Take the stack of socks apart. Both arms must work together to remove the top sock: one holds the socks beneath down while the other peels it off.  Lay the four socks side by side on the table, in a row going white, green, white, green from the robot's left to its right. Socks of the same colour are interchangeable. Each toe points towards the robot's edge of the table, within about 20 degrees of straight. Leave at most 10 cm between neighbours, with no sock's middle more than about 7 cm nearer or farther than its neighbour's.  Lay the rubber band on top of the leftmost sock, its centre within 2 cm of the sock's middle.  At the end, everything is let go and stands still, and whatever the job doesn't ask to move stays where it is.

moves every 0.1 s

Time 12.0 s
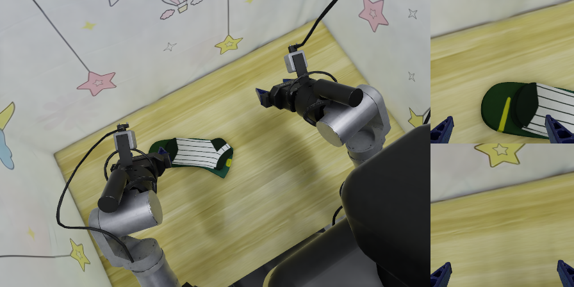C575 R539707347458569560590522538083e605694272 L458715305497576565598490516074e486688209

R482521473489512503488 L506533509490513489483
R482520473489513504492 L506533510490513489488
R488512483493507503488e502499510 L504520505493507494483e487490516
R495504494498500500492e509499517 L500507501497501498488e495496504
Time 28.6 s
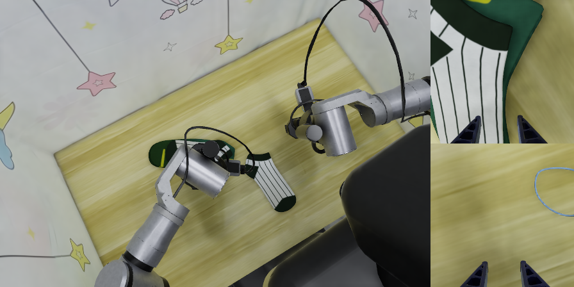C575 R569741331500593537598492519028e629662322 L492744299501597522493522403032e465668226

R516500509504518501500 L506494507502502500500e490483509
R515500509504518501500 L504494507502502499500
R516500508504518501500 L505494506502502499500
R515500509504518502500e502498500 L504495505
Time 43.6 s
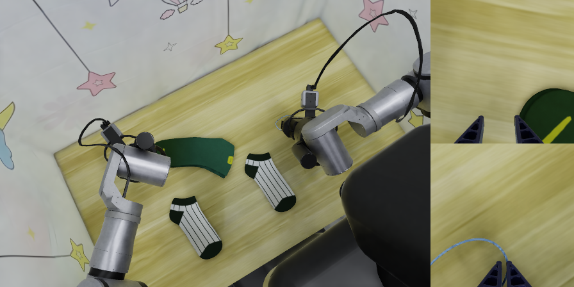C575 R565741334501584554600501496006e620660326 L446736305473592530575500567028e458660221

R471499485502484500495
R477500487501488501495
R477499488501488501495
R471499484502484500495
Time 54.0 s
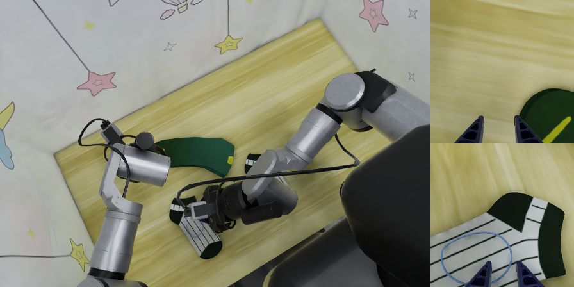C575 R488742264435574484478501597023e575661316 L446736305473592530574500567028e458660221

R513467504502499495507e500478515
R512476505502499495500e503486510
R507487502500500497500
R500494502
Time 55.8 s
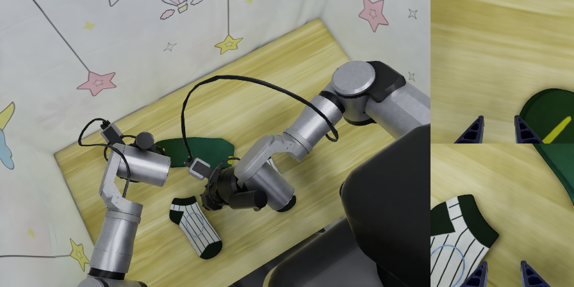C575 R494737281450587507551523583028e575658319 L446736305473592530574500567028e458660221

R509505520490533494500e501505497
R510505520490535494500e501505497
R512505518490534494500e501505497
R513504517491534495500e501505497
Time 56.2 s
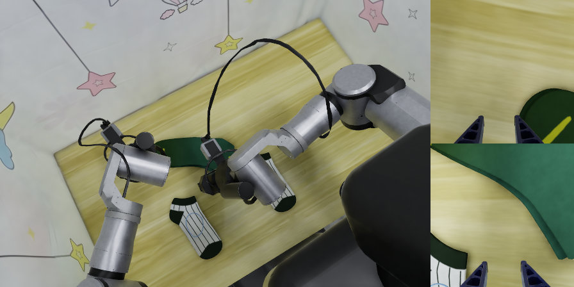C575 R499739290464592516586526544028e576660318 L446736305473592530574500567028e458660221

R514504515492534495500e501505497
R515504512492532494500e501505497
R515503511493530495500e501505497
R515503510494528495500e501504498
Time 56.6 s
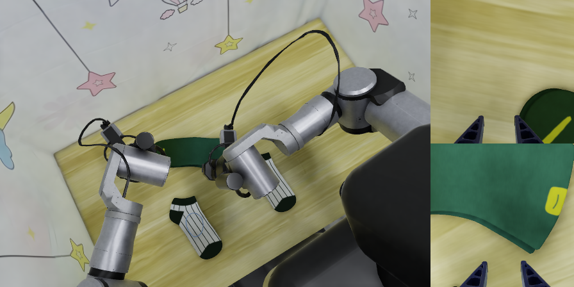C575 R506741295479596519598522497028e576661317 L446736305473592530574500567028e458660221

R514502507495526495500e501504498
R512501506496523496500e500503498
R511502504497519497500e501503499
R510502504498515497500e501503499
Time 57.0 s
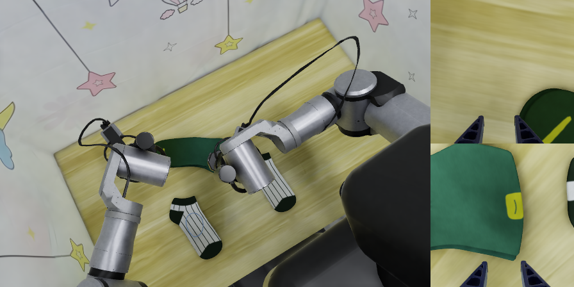C575 R511742297490598519593516466028e576663316 L446736305473592530574500567028e458660221

R507501502498511498500e501502499
R504500500498507499500e500501499
Re500500500
hold
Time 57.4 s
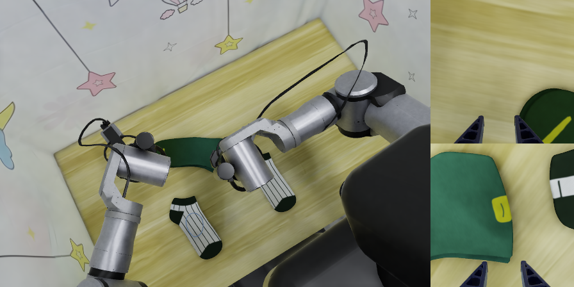C575 R513742297493598517590514458028e577663316 L446736305473592530574500567028e458660221

hold
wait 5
R500505502
R500510504
R502515505
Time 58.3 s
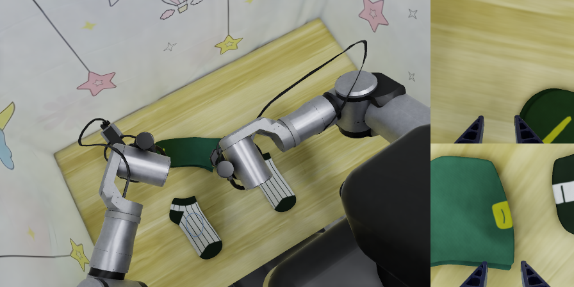C575 R513744298493598517590514458028e577664316 L446736305473592530574500567028e458660221

R502517505
R502513503
R501508501
R499504499500499500482
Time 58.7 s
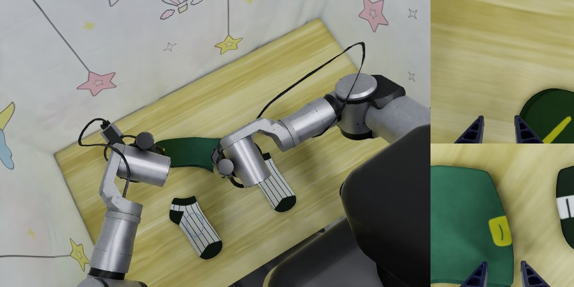C575 R513749300494598518590513458025e578665315 L446736305473592530574500567028e458660221

R500502498500499500482
R500501498500499500479
R500500498500499500488e497496502
R500500498500500500492e497496502
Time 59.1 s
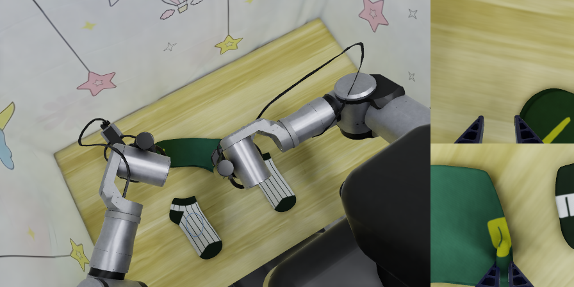C575 R513749300494598517590513458009e577664315 L446736305473592530574500567028e458660221

R499500500501500500492
R500500500500500500492
hold
hold
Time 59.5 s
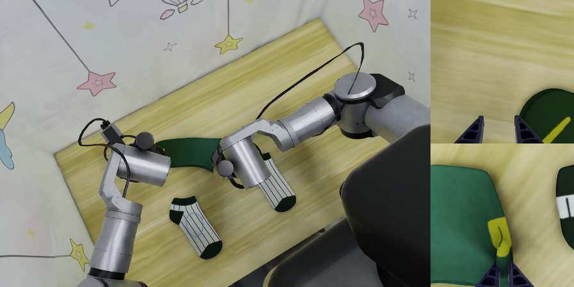C575 R513749300494598518590513458009e577664316 L446736305473592530574500567028e458660221

R500497501
R501493502500499500492
R505488507500497500492
R508485511500495500492
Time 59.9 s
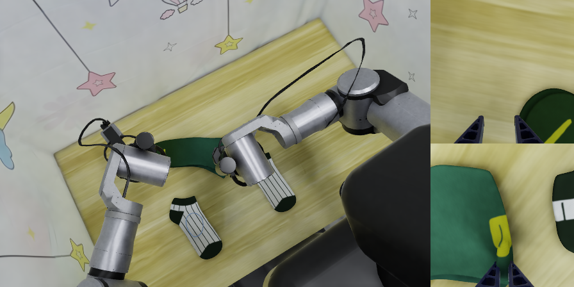C575 R515746301493598517591513461009e579662318 L446736305473592530574500567028e458660221

R513487519501494500492
R516490523500492500492
R517492526500491500492
R515492524500492501492
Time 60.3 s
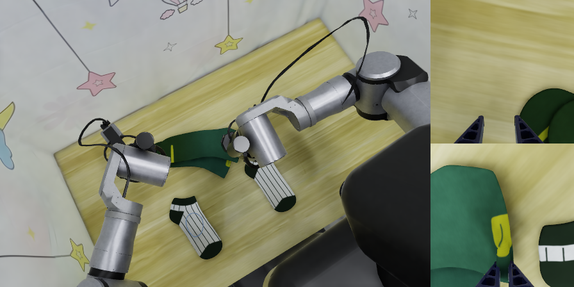C575 R521742311492598517595513472009e587658324 L446736305473592530574500567028e458660221

R510494515500495501492
R509496511500496500492
R509497510499496500492
R508496512500497500492
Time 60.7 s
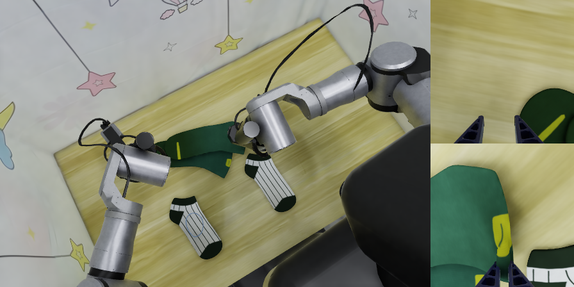C575 R525740316490598516597513478009e593655328 L446736305473592530574500567028e458660221

R506497509500497500492
R505497507500497500492
R503498505
R501498503500499501492
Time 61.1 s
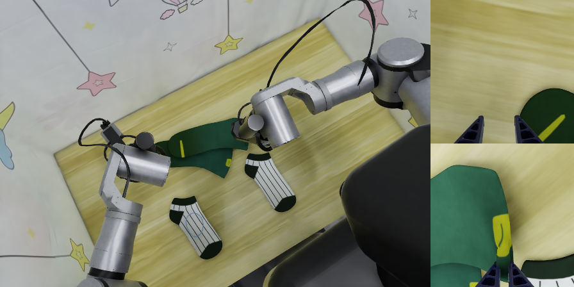C575 R527739319490598516597513481009e595654329 L446736305473592530574500567028e458660221

R502498503500498501492
R504499505
R503499504499499500492
R503498505499498500492
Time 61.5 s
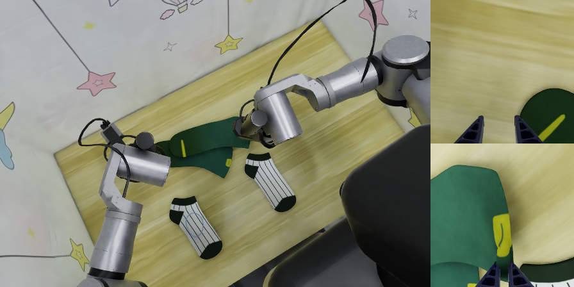C575 R528739320489598515598514484009e597653330 L446736305473592530574500567028e458660221

R502499504
R501499502
hold
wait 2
R504500507500498499492 L501500500500503501500
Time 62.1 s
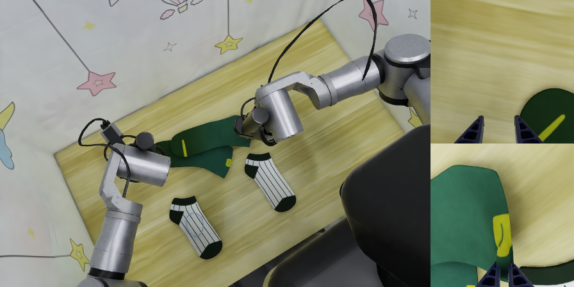C575 R529739321489598515598513485009e598653330 L446736305473591530575500566028e458660221

R509501513500495499492 L503500500499506502500
R515502523501492498492 L505501499498510502500
R520503528500490498492 L506501499498512502500
R518503526500492498492 L505500500499510502500
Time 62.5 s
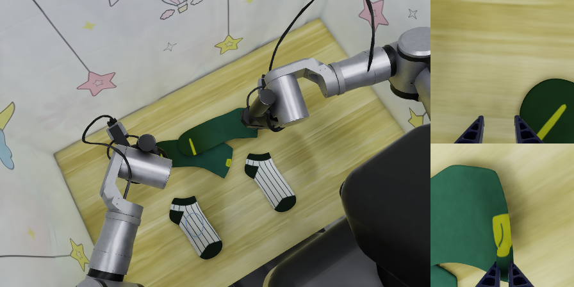C575 R535739330489598514599511498009e603650332 L447737304474591531583504556028e458660221

R518503526500492498492 L506500500499511502500
R519503526500489498492 L506501500498513503500
R522504530501490497492 L506501500498513503500
R521504528501489497492 L507501501498513502500
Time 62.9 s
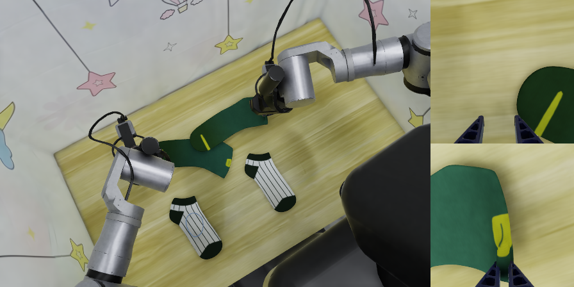C575 R542740341490599512599508514009e609646334 L450738304477591533591509540028e457659220

R522504529500488497492 L507500500498514502500
R520503527500490498492 L506500500498512502500
R520503527501490498492 L507501500498513503500
R522504527501487497492 L508501500497515503500
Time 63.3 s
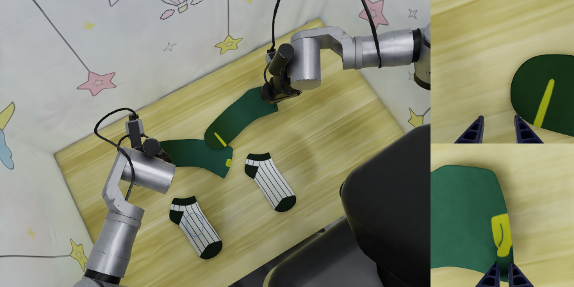C575 R549741350491599511595505530009e612644334 L452738305479592534596512524028e456657220

R519504523501490497492 L507501499498512502500
R519504523501489498492 L506500500498513502500
R521504525501485497492 L508501499497517503500
R517503519501492498492 L505500500498510502500e501502499
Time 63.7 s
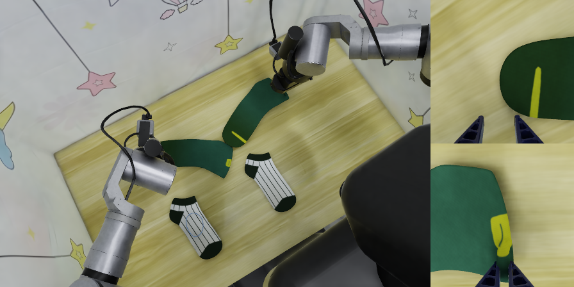C575 R557743361493599511587501549009e615643334 L454738304483592534599517501028e456656220

R514503516501491498492 L506500500498511502500e501503499
R518504519502484497492 L509501500498516503500
R522504521503483497492 L510501500498518503500
R520503516502484497492 L509502500497519504500
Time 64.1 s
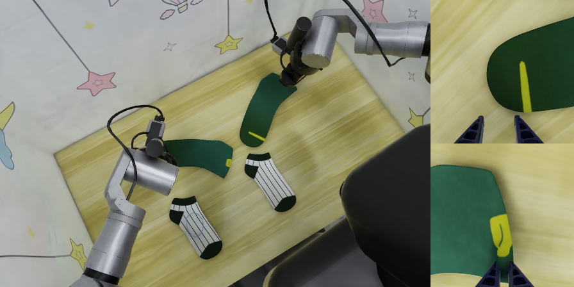C575 R564744368493599513573496568009e617642334 L458739304487593535595521479028e456656220

R517503511502483497492 L509501500497519504500
R515503508502483498492 L509501499497518503500
R512503501502483498492 L509501499497518503500
R509502496502482498492 L509501500497519504500
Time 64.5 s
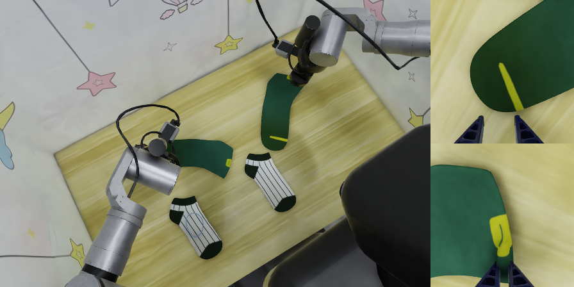C575 R569744370493599514554492584009e620641334 L461740304492594533585524453028e455654222

R505502489502481499492 L509502500497519504500
R504502485502482499492 L509502499497518504500
R500502478501482499492 L508502499497518504500
R497501475501481499492 L509501499497519503500
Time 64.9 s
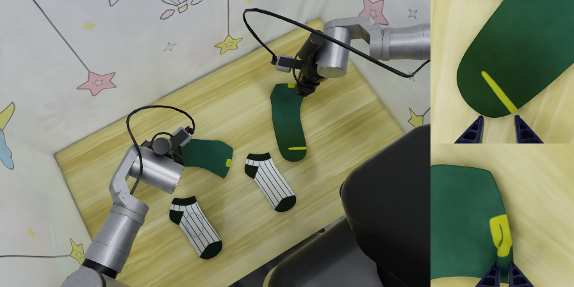C575 R569745364490598515529489595009e624640334 L464740304495595531567526430028e455653224

R495502472501481500492 L509501500497518503500
R494502469501481500492 L508502500496518504500
R492504468501482500492 L508502499496518504500
R492505470500485500492 L506502499497515503500e502503503
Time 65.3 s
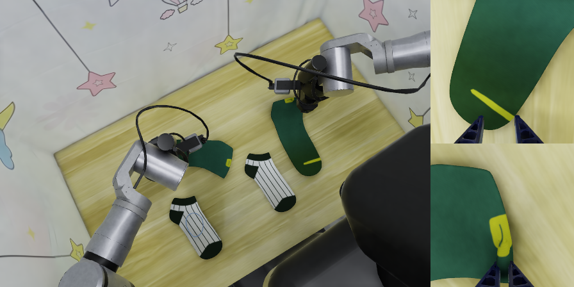C575 R566746352487598514504487599009e626639333 L468741304498596527544525414028e455652226

R495505479500490500492 L503502499498510502500e502504501
R495504483500491500492 L503502499498508502500
R495504484500492500492 L502501499498509502500
R495504484500493500492 L503501499499508501500
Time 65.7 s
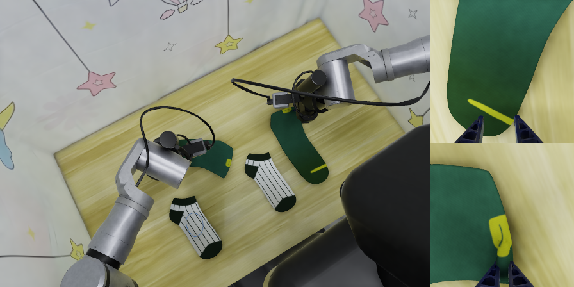C575 R564747346485598513492486599009e626640333 L470741304499597525532524408028e456652227

R496504488500494500492 L502501499499506501500
R498503490500496499492 L502501499499505501500
R499502494 L501501500499503501500
R499502495500498500492 L502501499499504501500
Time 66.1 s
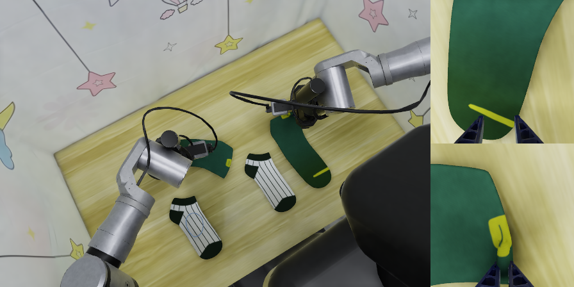C575 R563748342485598512487486598009e625641333 L471741304499597524525524406028e456652228

R498501495501497500492 L502501499498507502500
R498502493500497500492 L503501499498508502500e499490507
R498502492500497500492 L503502499498508502500e498489508
R499502496 L499501499499505502500
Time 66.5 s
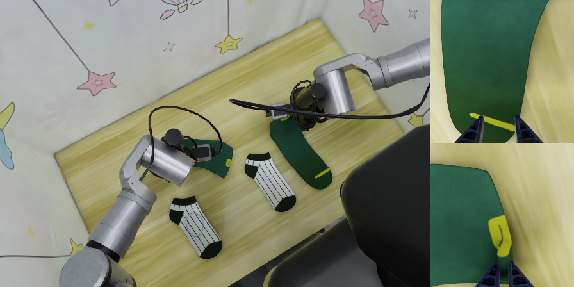C575 R562748341484598512483485597009e625641333 L472742304500597522514522403028e456650231

R500502497 L499501499499504501500
L500501499499505501500
L500501499499503501500
Le499494503
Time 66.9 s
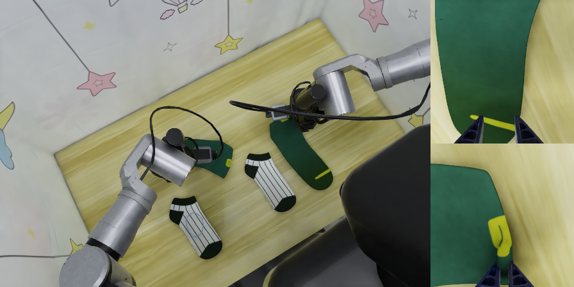C575 R563748340484598512483485597009e625642333 L473742303500598521509521403028e456649231

Le499494502
L497500500
L497500499
L498500499
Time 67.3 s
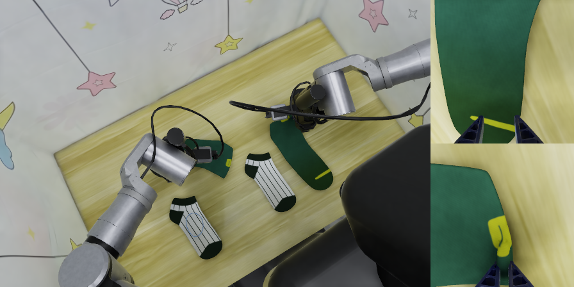C575 R563748340484598512483485597009e625642333 L473742304500598521509521403028e456648232

hold
hold
hold
R500500500500500500514 L505504498
R500500500500500500508 L511508496
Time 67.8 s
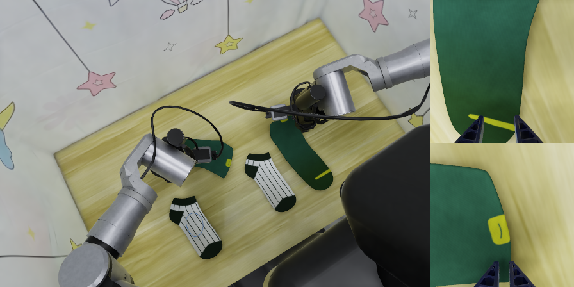C575 R563748340484598512483485597010e625642333 L472742303499598521510521403028e456648232

R500498500500500500518 L519514493500500499500
R500497500500500500511 L524517492500499499500
R499491503500500500507 L518514494
R498485507 L510508497e502500504
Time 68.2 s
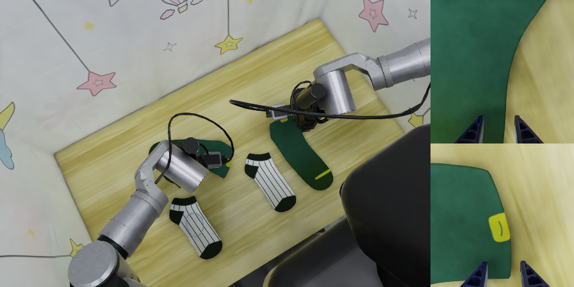C575 R563747340484598512483486597028e625641333 L479748301499598521511521403028e458652233

R492484520502500502500 L503505500e500496504
R489485530504500503500 L501505501
R493490525504500502500 L500503500
R492493525503500502500 L501502500
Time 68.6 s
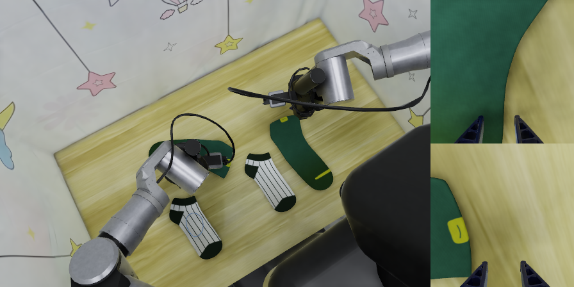C575 R559742349482597515483481597028e625638334 L480750301499598521511521403028e458651234

R490495530503500502500 L501502500
R489495533504501502500 L501503500
R491496525503501502500 L500502501500500500478
R492496519502500502500 L500501500500500500478
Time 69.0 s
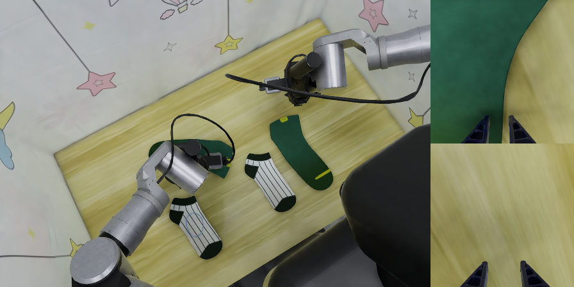C575 R556741360479596519484477596028e623638334 L480750301499598521511521403014e458651234

R495497511 L501500500500500500488
R498498504 L501500500500500500491e499495503
R499499501 L501500500500501500491e499495503
L500499501501501500491
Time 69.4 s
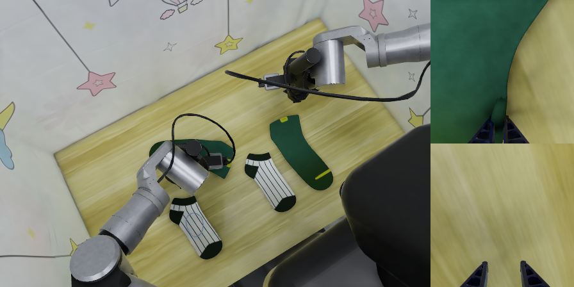C575 R555741362479596520484476596028e622638335 L480750301499598521511521403010e458651234

hold
hold
L502499501
L501498500
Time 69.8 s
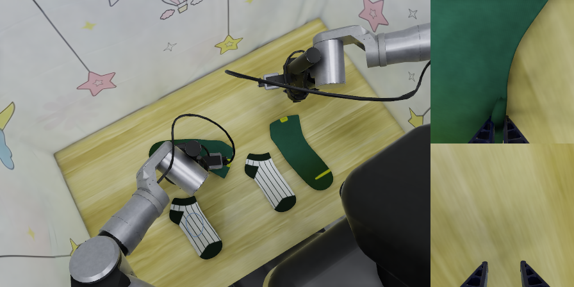C575 R555740362479596520484476596028e622638335 L480750301499598522511522403010e458650234

L500494500
L500490500
L500489500
L500491501
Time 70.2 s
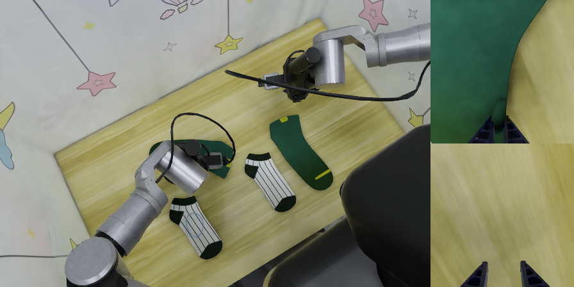C575 R555740362478596520484476596028e622638335 L480747300500598521511521403010e457648234

L500493501
L500493501
L500493501
L500493501e498492503
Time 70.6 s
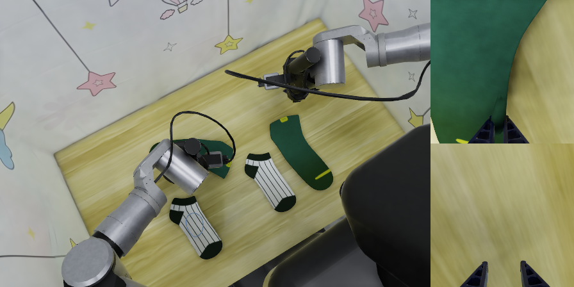C575 R555740362478596520484476596028e622638335 L480745301500598522511521403010e456647234

L500493500e498492503
L500496500
hold
hold
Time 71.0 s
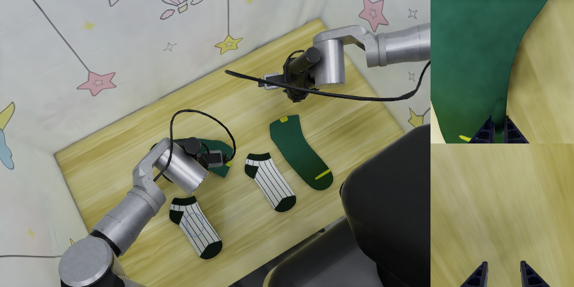C575 R555740362478596520484476596028e622638335 L480743301500598522511522403010e456645234

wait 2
L503500500499497500491
L506500500498494500491
L512499503497490499491
L515499505496485499491
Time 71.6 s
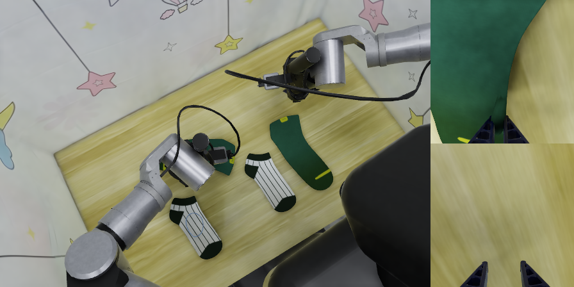C575 R555740362478596520484476596028e622638335 L484743300498598517522517404010e458647238

L517499506496482499491
L517499505496482499491
L516499505496482499492
L517499506496481498492
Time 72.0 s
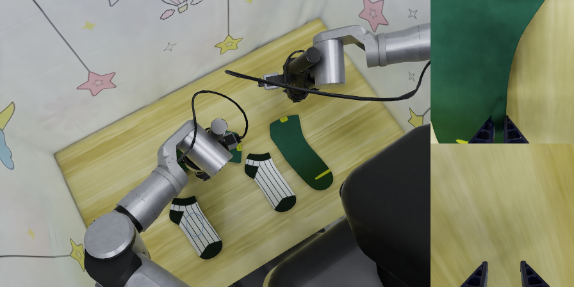C575 R555740362478596520484476596028e622638335 L492743302496599510547511412010e464649245

L517499505496481497492
L516499505497481497492
L516499504497481498492
L516499503496481497492e513512508
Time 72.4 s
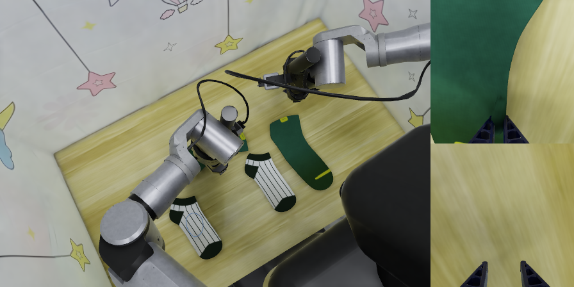C575 R555740362478596520484476596028e622638335 L499743303499600504569504428010e469652250

L516499502497481496492e511512505
L515500500497480496492
L515500499497481496492
L515500499498481496492
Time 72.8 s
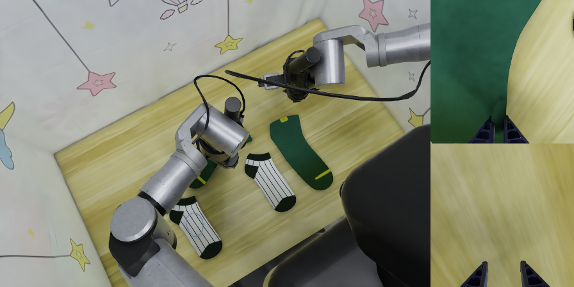C575 R555740362478596520484476596028e622638335 L506742303504600500587497450010e472656251

L514501497498481496492
L513502495498481495492
L512502493498481495492
L513502492499482495492
